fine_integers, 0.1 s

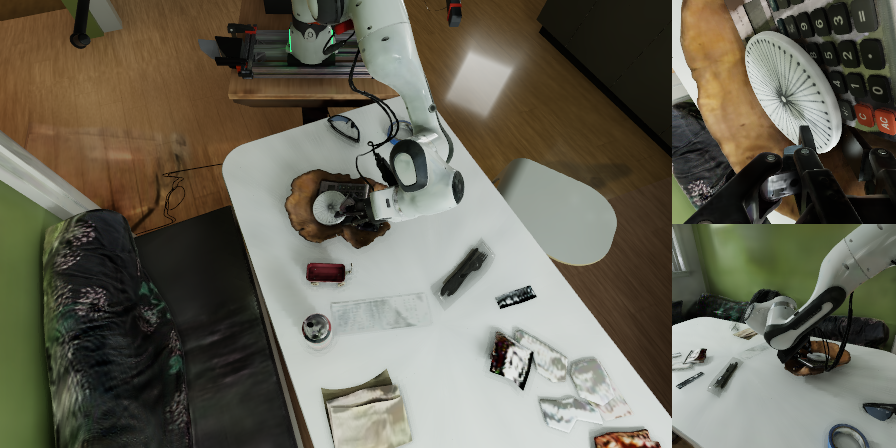R 656 89 41, -17 -70 -69, 36 61 -71, 29. Camera 1101 66 878, -45 1 -89, 1 100 0
65623,8911,4138,-6387,-28092,12329,2944

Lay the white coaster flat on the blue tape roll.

65047,8334,3849,-6363,-28100,12404,2908
